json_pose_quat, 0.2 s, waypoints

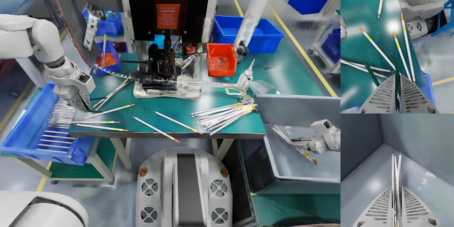R 462 -528 -183, 42 31 -85, 58 -82 -1, 22. L 485 417 60, 4 1 -100, -94 33 -4, 10. Camera 23 76 660, 59 0 -81, 0 -100 0
{"right": {"position": [0.462, -0.528, -0.183], "rotation": [0.085, -0.918, -0.289, -0.257], "gripper": 0.022}, "left": {"position": [0.485, 0.417, 0.060], "rotation": [0.018, -0.578, 0.816, -0.010], "gripper": 0.010}}

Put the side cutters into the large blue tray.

{"right": {"position": [0.465, -0.527, -0.215], "rotation": [0.084, -0.917, -0.289, -0.261], "gripper": 0.000}, "left": {"position": [0.485, 0.455, 0.059], "rotation": [0.026, -0.610, 0.792, -0.014], "gripper": 0.000}}
